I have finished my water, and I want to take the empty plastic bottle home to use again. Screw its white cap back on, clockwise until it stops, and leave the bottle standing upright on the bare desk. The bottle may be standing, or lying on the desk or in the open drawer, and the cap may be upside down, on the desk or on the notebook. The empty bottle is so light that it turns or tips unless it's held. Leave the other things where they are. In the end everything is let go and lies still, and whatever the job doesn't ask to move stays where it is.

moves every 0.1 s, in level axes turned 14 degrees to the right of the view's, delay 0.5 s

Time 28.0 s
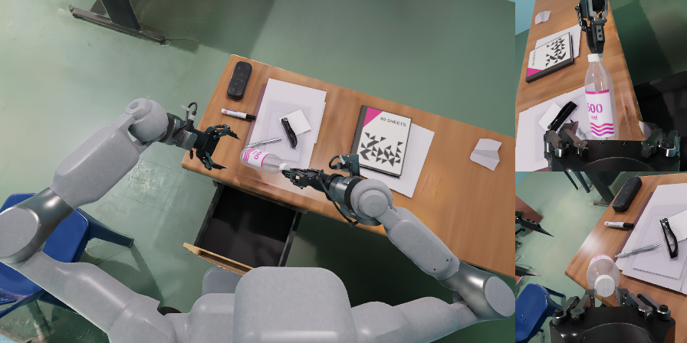C563 R496618334431567527568548555028e628588276 L456610333562576519480539410086e376546237

R606471539508475450490e359232426 L490495500
R638463557511474441490e337251407 L496497501
R659454573512476440490e344297402
R670444582513477441490e361352407
R653445577512482450490e390407426
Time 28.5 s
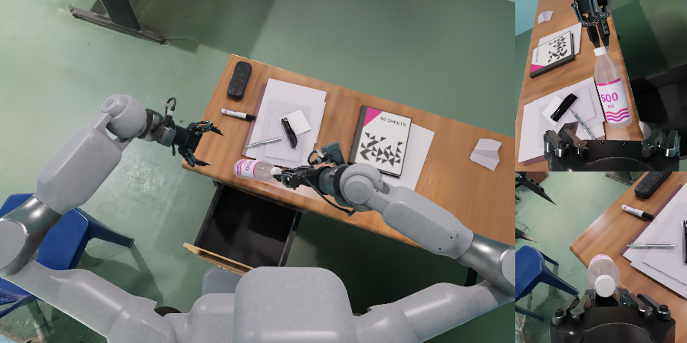C563 R488617324436576510557538573028e618549285 L448607331562576519480539410086e374548232

R621456558508486461490e417449453
R571478534504495477490e449478479
R521504513502501494490
R503513502
R502508500
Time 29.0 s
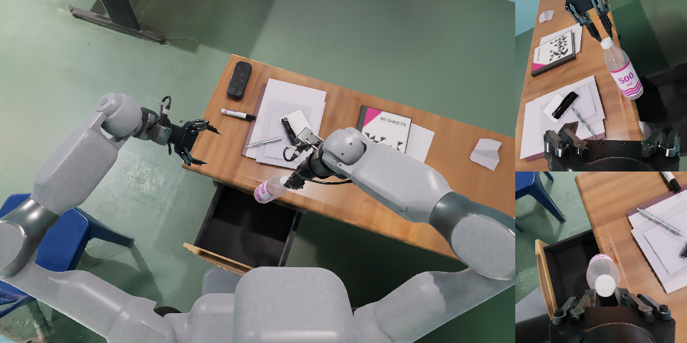C563 R513618331480598497532509594028e582498280 L447607332562576520481539410086e374548231

R502503500e493499498
Re493498497
R503498501
R502497501
R502497501
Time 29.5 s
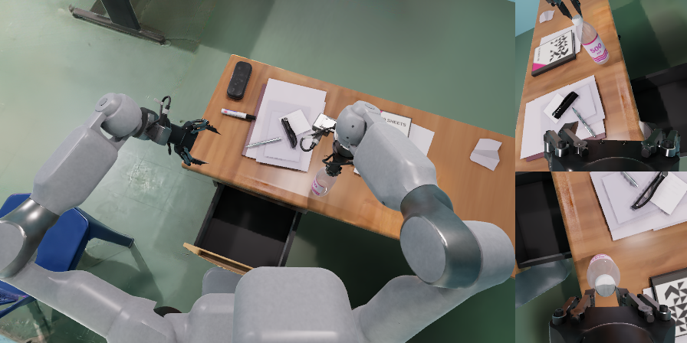C563 R530616340501600500528499596028e564489272 L447606332562576520481539410086e374548231

R502498501
hold
hold
hold
hold
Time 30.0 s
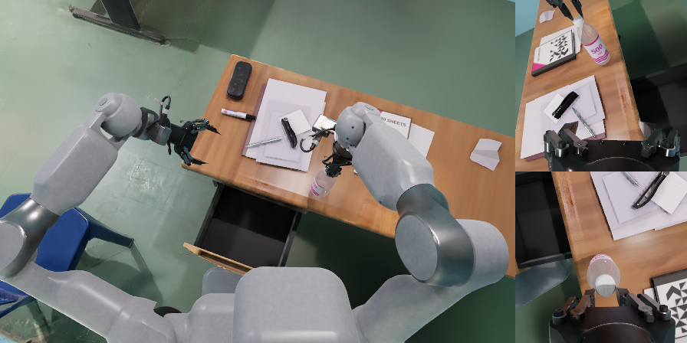C563 R531616340501600500528500596028e563489272 L447606332562576520481539410086e374548231

R500502501
R500504501
R500504500
R500505500
R500506499
R500506498e493500501
R500505499e493500501
R502506499
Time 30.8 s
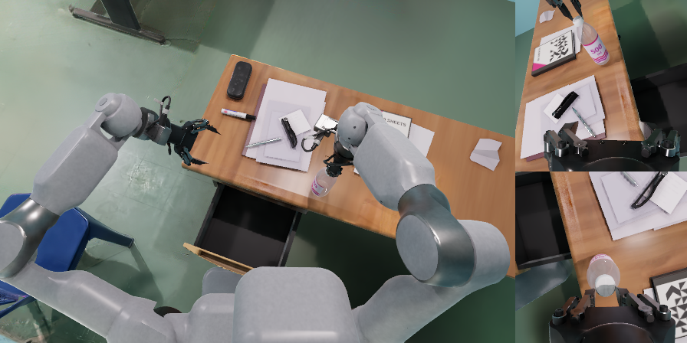C563 R531616340500600500528500596028e563489272 L447606332562576520481539410086e374548231

R501506499
R501506499
R500500500
R500500500
hold
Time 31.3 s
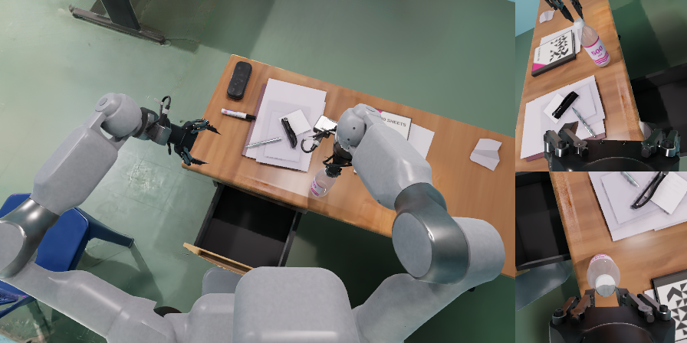C563 R531618340500600501528500596028e561489273 L447606332562576520481539410086e374548231

hold
hold
R501501500501500500525
R501501500501500500525
R500501499500500500522
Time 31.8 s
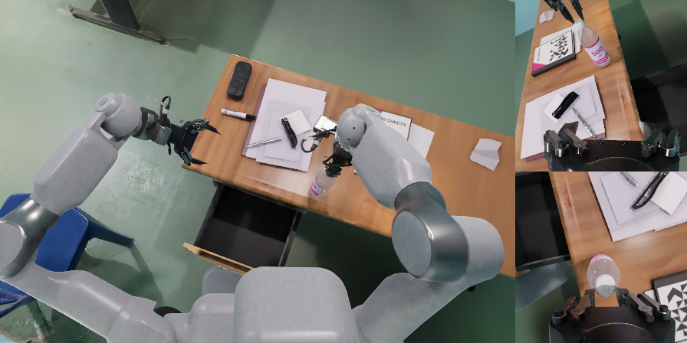C563 R530619340499600500529500596028e561489273 L447606332562576520481539410086e374548231

R500500499500500500507
hold
hold
hold
hold
hold
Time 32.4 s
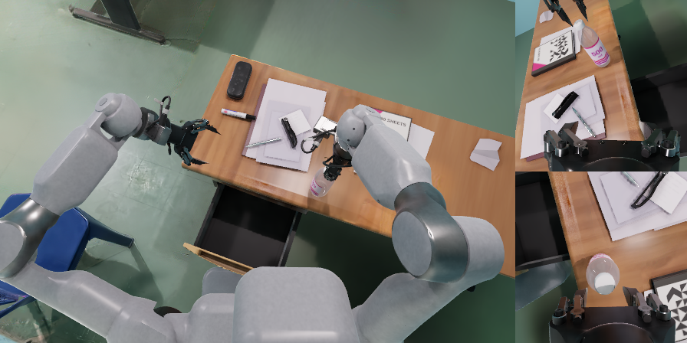C563 R530619340500600501528499596052e561489273 L447606332562576520481539410086e374548231

hold
R500497500
R500494500
R502488501
R504482503502500500500
R513477507508500502515
R521474507513500503515
R527479505515500504525
R528483505515500504518
R523491502511500503517
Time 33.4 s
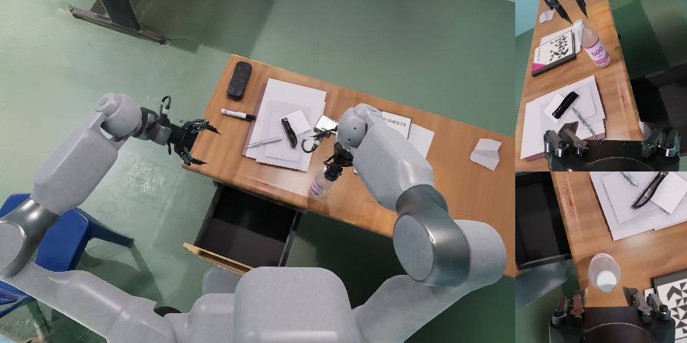C563 R531615340500600502528499596052e564488268 L447606332562576520481539410086e374548231

R515494501508500502509
R507498499503500501505
R503500499
Re505502501
hold
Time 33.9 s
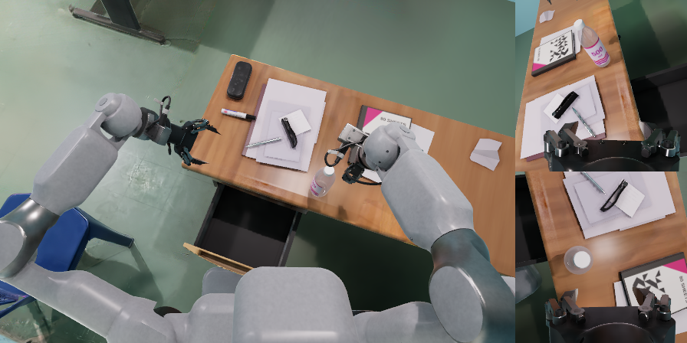C563 R543604345494596527529476593082e576484254 L447606332562576520481539410086e374548231

hold
hold
hold
hold
hold
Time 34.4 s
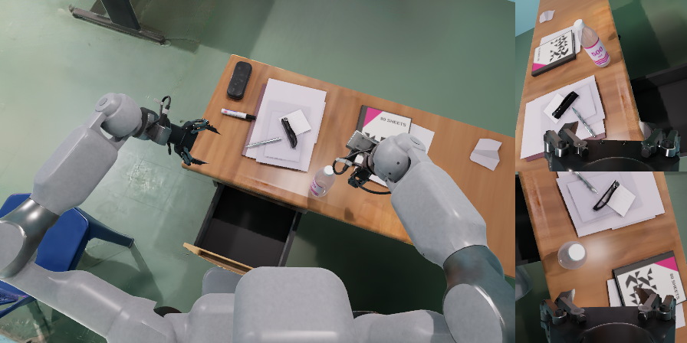C563 R545604345493595529530474592087e580484250 L447606332562576520481539410086e374548231

hold
hold
hold
hold
hold
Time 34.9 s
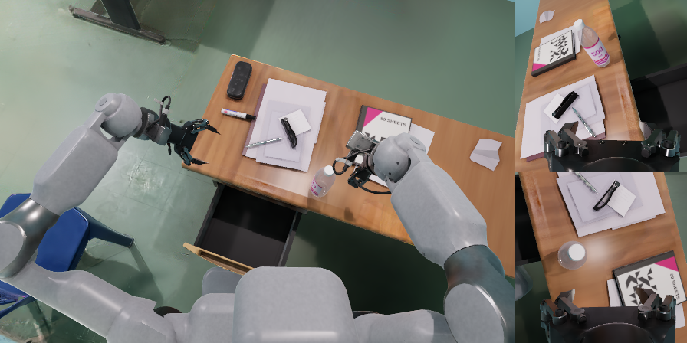C563 R545604345493595529530474592087e580485250 L447606332562576520481539410086e374548231

hold
hold
hold
hold
hold
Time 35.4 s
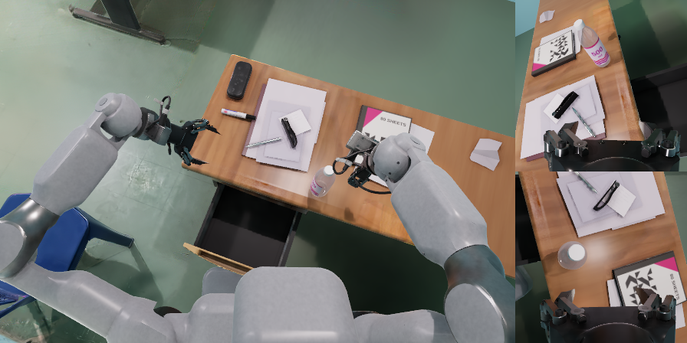C563 R545604345493595529530474592087e580485250 L447606332562576520481539410086e374548231

done
